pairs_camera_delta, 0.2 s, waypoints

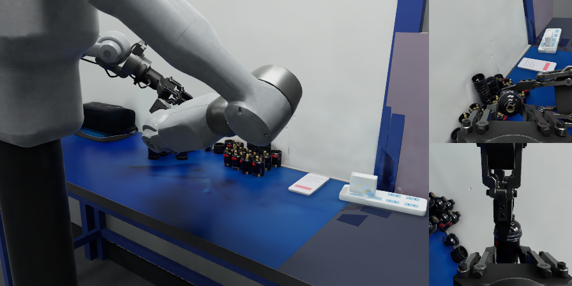R -24 -89 1236, 29 -19 94, 56 -76 -33, 34. L -58 -107 1229, 82 53 19, -11 47 -87, 39. Camera 475, 0 -95 -31

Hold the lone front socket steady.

R: position x=-1 y=+0 z=+0 rotation rx=+0.1 ry=-0.3 rz=+0.1 grip=-14 | L: position x=+1 y=+0 z=+1 rotation rx=+21.3 ry=+13.8 rz=+4.9 grip=-10
